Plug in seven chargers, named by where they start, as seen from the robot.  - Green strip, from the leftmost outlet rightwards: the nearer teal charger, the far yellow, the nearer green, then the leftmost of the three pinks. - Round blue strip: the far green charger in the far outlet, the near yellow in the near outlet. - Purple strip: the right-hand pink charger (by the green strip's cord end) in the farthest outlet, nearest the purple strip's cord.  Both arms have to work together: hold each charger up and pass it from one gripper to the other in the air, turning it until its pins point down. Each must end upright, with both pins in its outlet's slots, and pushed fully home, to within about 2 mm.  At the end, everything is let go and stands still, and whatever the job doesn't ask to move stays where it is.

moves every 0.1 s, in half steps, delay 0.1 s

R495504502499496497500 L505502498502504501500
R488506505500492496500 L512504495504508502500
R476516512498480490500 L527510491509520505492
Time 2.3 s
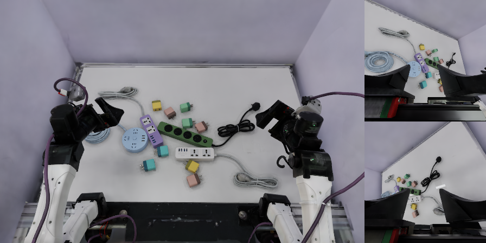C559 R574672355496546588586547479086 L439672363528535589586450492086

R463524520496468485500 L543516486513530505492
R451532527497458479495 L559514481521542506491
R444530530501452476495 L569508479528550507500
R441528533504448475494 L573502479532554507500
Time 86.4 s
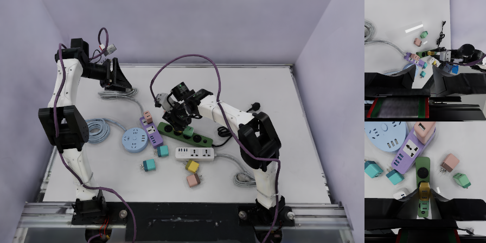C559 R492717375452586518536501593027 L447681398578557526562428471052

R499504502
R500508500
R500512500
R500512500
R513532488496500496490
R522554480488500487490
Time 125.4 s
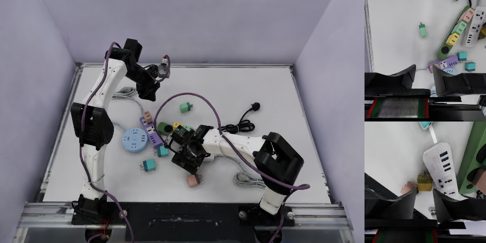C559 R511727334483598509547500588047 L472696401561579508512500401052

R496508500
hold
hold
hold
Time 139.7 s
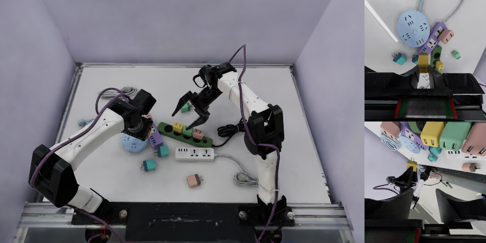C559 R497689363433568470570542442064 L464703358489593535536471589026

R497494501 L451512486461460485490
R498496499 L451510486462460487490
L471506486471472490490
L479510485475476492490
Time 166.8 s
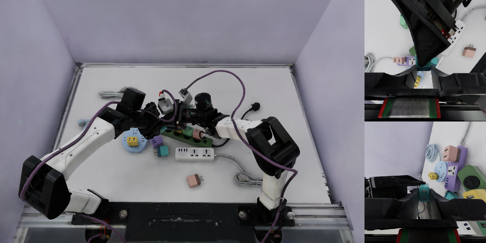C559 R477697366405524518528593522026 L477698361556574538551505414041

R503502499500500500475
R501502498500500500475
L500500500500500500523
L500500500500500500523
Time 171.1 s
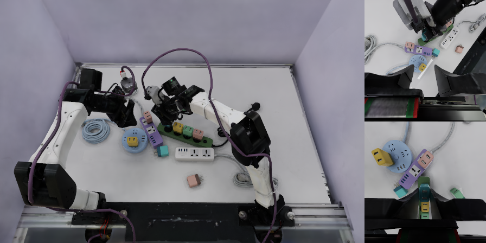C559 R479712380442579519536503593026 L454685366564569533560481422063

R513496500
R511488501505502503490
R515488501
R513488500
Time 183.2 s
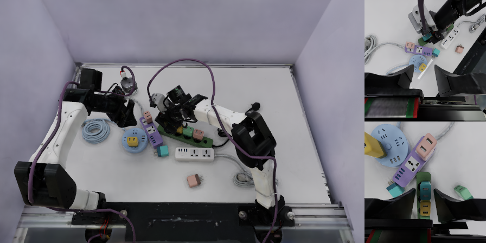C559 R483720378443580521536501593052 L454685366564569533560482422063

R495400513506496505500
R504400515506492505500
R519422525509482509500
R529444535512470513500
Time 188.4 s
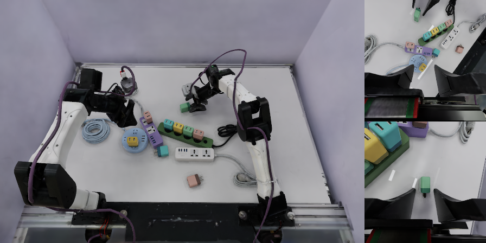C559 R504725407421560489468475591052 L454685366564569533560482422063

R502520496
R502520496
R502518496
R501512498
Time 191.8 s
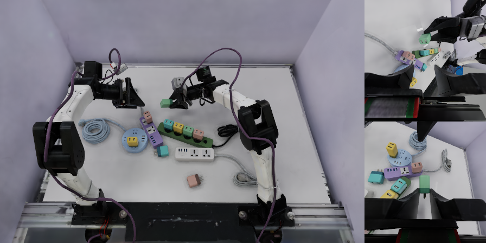C559 R483707397406532492484477596026 L458692385578554531562428468063

R458418499514498530490 L519484525492494480500
R467418499516498526490 L522482522496494482500
R472428497513498522490 L525486522496496482500
R476442490511498519490 L527492518495496484500
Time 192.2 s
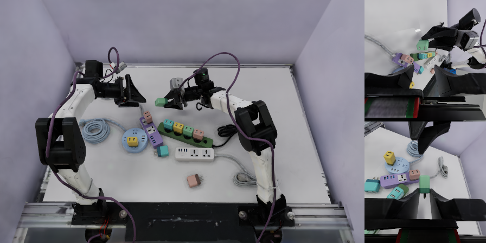C559 R479705397403523494488474596026 L459692389580551532559423476063

R479444489510496516490 L526494511496500487500
R482444491509496513490 L526498506496500489500
R486446493508496511490 L528502503496502489500
R488450494509498509490 L531506500496504491500
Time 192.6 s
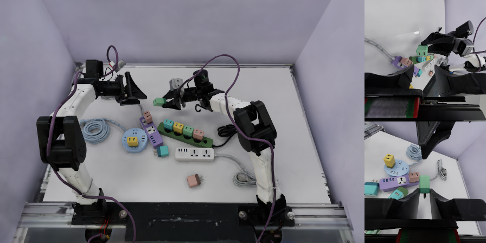C559 R477704397402519494489473596026 L460692392580548535557421479063

R489452495507498508490 L528506498497504492500
R490454493507498508490 L524504497496506494500
R490456493507498508490 L519502494498504495500
R494460495506498505490 L516500495498504495500
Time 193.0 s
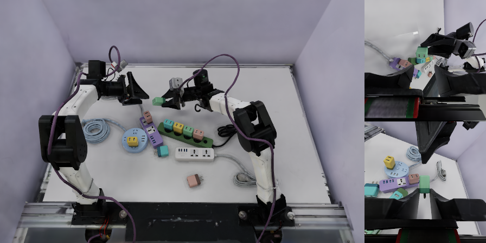C559 R476702396402518494489472595026 L462692393581547535556420480063

R497472496505498503490 L516498495498506495500
R500488500 L515500492498506495500
L514500494498506495500
R500508504 L510500494
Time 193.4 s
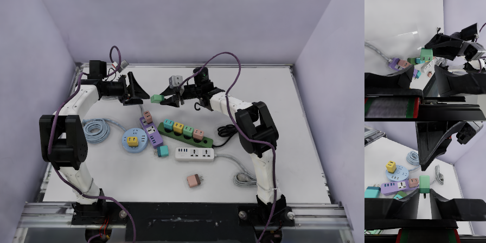C559 R476697396401515493489469594026 L463692393582547534555419479063

R500508504 L504498496
R500508504 L501500498
R500506504
R500504504
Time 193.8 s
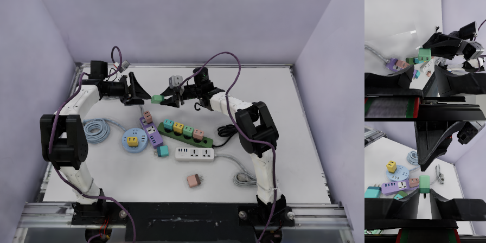C559 R476698395401516493488470595026 L464692392583545533553418479063

R500504504
R500504504
R500506504
R500506504
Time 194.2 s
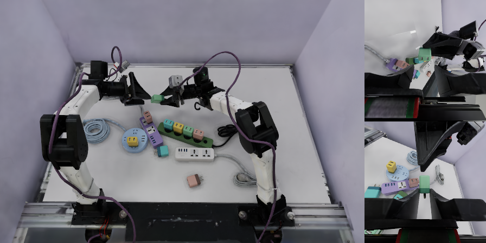C559 R476697396402516493488469594026 L464692392583545532553418479063

R501508503
R501510503
R501510503
R501510503 L506502501
R501510503 L513504502501500498500
R502508501 L525508504502500496500
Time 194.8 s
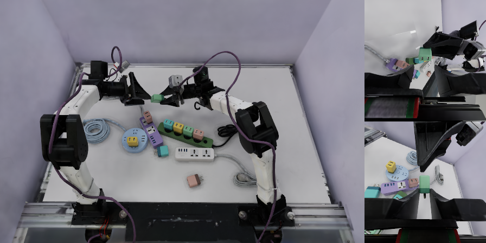C559 R475697396401516493488469594026 L464692392583545532553418479063

R500506500 L533512505
L536510509503502495500
L523504512
L518504513
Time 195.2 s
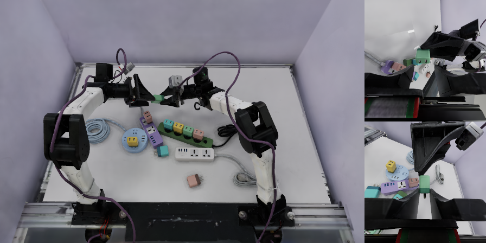C559 R475698396402516493488469594026 L469694392585544531551417478063

L514504512
L518504509
L519506507
L516506508
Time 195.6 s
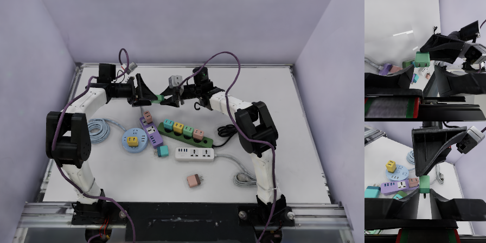C559 R475698396402516493488469594026 L471695393585542531550416478063

L513506509
L511508510
L506506510503496504500
L503506508503496504500
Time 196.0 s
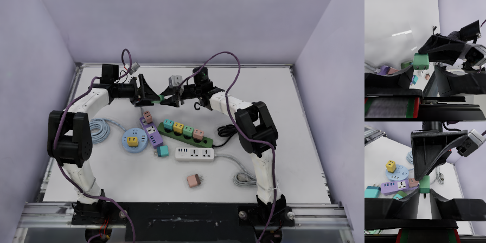C559 R475698396402516493488469594026 L473696393586541530549416477063

L500504509502496505500
L498504508502494505500
L498504508502496505500
L498504508502496505500
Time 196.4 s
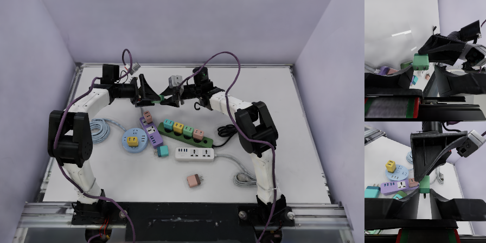C559 R475698396402516493488469594026 L474696393586541530549416477063

L499504506502496505500
L499502506
L500500504
hold
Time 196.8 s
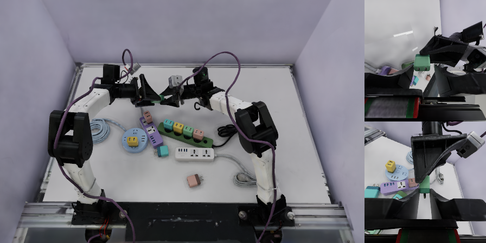C559 R475698396402516493488469594026 L474697394584543532551417478063

L499496502
L500496500
L500496500
L500496500
L500496500
L500496500
L500496500
L500496500501500498460
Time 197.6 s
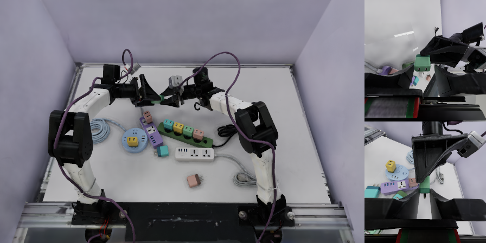C559 R476698396402516493488469594026 L474697394584544532551417478063

L500496500501500498460
L500496500501500498460
L503492499502502496460
L503494499502502496460
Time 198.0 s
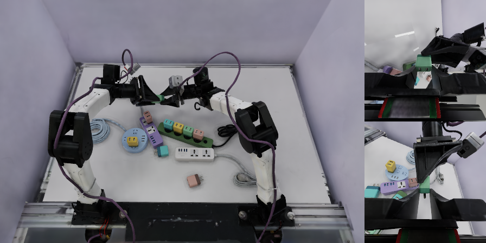C559 R476698396401516493488469594026 L473697394584544533552417478041

L503494499502502496460
R500502500500500500524 L503494499
R500502500500500500524 L503494499
R500502500500500500522 L501494498
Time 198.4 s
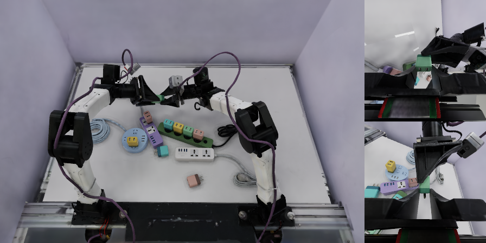C559 R476698396401516493488469594037 L473697394584544533552417478041

hold
L500502496
L500504496
L499504497
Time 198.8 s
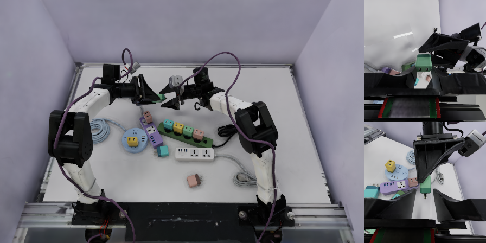C559 R476698396401516493489469594049 L474696395585542532550417477041

R509496500 L497504496
R519492498 L499502497
R537484498 L495496493496500507490
R554470496 L491488491496498512490
R559458498 L479476483492498525490
R554444496504498504500 L470462480491496536490
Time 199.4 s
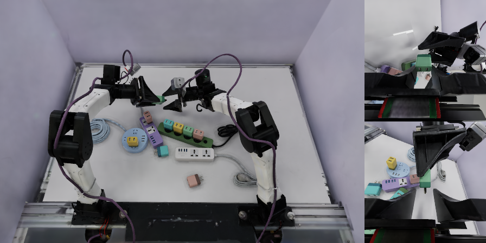C559 R479701396402518494489472595049 L474697393584544530551416480041

R531440491506496505500 L460460473492494547490
R514450485506494505500 L454474459488494555490
R505462485504492504500 L448496447483494561490
R505468485504494502500 L446512443479494563490
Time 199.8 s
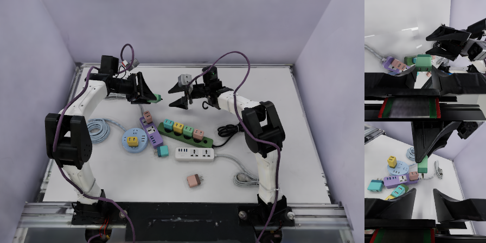C559 R484698397402517496491471595049 L470692391575559530565426484041

R503468486504494502500 L441520443478494565490
R505466487505494503500 L437520443478494565490
R503466490504494504500 L436516445481494564490
R502470492504496504500 L435514447483494565490
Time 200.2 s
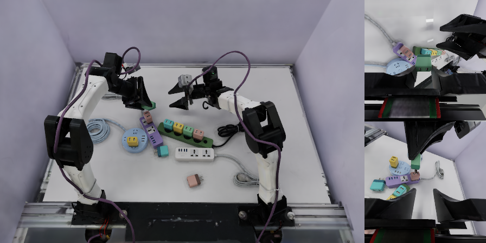C559 R485697396402517494489471595049 L464695384557579524582443492041

R502482496 L432520448482494567490
R502496501 L432522448482494567490
R501502503 L429532451482494567490
R500504504 L428542452481494564490
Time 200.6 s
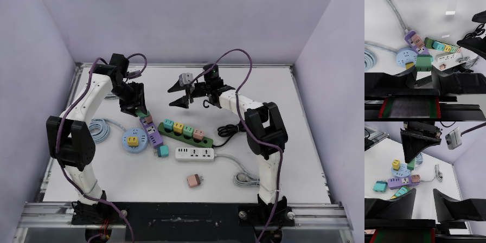C559 R485693395401515492488469594049 L459698378537591518593463497041

R500504504 L440534463485494551490
R500504504 L446542466485494544490
R500504504 L453546469485494539490
R500504504 L456546471486494536490
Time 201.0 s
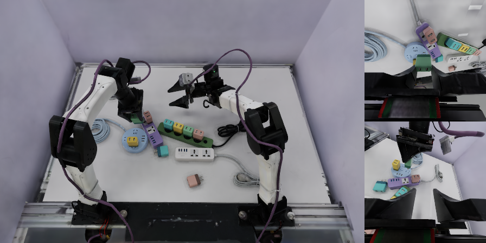C559 R485693395401515492488469594049 L453703373516598513599484499041

R500504504 L464536478489496530490
R500504504 L470534485492496525490
R500504504 L475532492495496520490
R501504503 L478534495495496518490
